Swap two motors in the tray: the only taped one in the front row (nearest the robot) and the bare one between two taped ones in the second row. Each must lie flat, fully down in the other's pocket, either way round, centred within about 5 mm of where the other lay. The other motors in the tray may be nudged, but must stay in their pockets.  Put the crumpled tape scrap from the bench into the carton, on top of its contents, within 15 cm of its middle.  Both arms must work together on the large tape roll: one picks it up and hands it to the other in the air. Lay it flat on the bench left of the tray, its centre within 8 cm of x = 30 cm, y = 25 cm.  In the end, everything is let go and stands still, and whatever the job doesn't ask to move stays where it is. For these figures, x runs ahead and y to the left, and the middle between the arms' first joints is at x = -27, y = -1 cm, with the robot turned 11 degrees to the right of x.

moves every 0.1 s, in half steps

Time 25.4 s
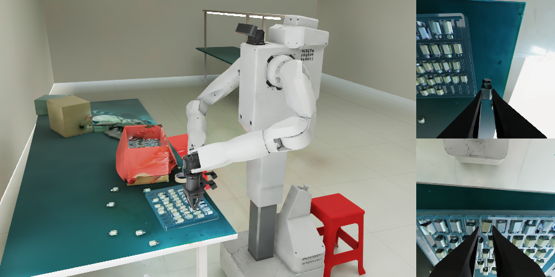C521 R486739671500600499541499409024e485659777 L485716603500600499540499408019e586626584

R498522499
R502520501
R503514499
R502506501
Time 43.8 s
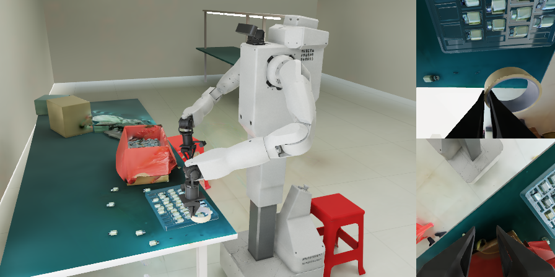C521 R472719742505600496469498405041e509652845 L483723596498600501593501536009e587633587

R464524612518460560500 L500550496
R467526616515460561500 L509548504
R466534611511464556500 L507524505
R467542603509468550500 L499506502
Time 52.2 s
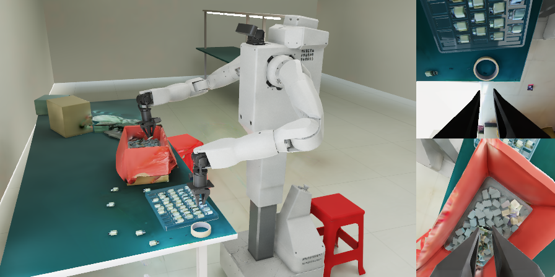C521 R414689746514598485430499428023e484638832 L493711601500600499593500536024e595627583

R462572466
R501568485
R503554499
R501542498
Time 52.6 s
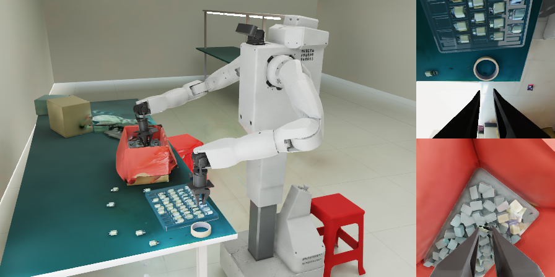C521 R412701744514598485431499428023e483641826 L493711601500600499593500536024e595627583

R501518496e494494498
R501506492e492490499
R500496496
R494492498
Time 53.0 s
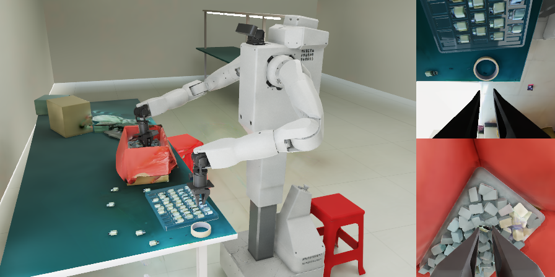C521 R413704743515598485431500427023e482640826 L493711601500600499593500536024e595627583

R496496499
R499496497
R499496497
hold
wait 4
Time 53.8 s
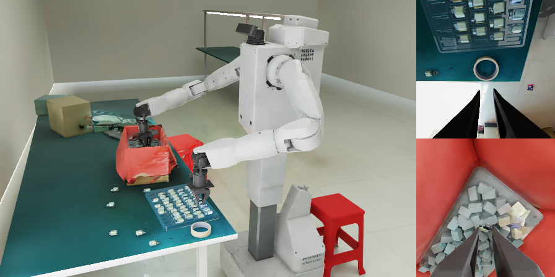C521 R412703743515598485431499427023e482640826 L493711601500600499593500536024e595627583

R500500500500500500523
R500500500500500500523
R500500500500500500517
hold
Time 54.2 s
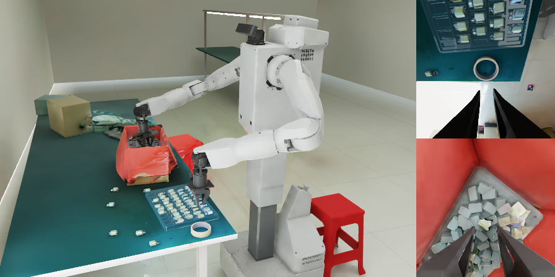C521 R412703743515598485431499427044e482640826 L493711601500600499593500536024e595627583

hold
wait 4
R500472500
R500446500
R498404499
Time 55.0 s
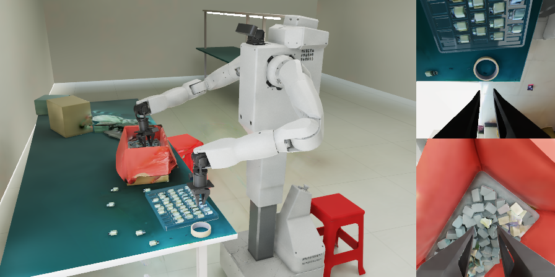C521 R413700743516598486432500427044e482639827 L493711601500600499593500536024e595627583

R494378500
R494392500e478444519
R494420500e478446517
R494460504
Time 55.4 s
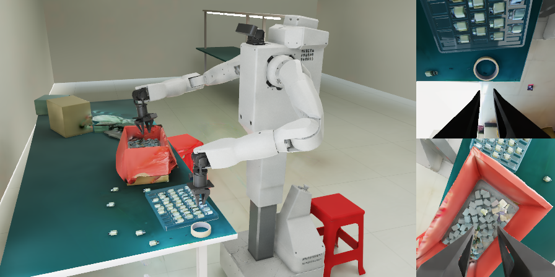C521 R412678743514598484431498427044e478630830 L493711601500600499593500536024e595627583

R497484503
hold
R504506500
R503504499
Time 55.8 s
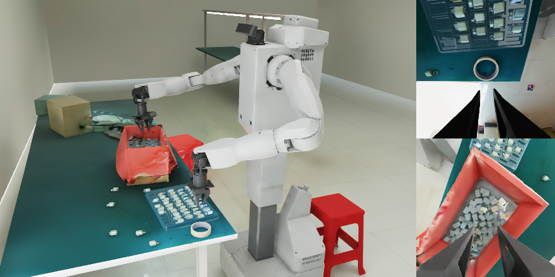C521 R411677743514598485431498427044e478628830 L493711601500600499593500536024e595627583

hold
hold
hold
hold
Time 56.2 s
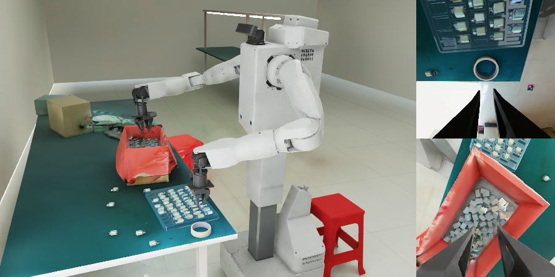C521 R411677743514598485431498427044e478628830 L493711601500600499593500536024e595627583

hold
hold
hold
hold
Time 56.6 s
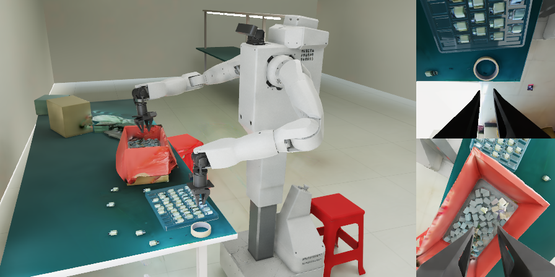C521 R412677743514598485431498427044e478628830 L493711601500600499593500536024e595627583

hold
hold
hold
hold
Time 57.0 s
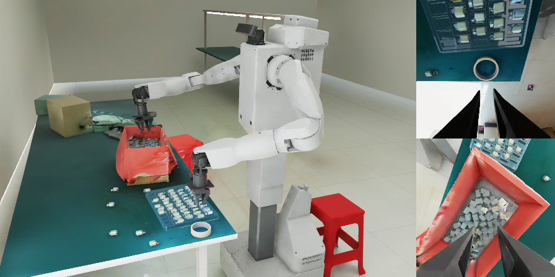C521 R412677743514598485431499427044e478628830 L493711601500600499593500536024e595627583

done
